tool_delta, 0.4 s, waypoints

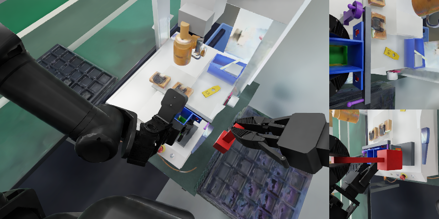R 165 356 125, -53 73 43, -62 1 -79, 10. L 59 533 225, 45 70 55, 79 -3 -62, 50. Camera 711, 0 90 44, 100 0 0

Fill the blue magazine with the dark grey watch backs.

R500500500500500500490 L497499485500500500487
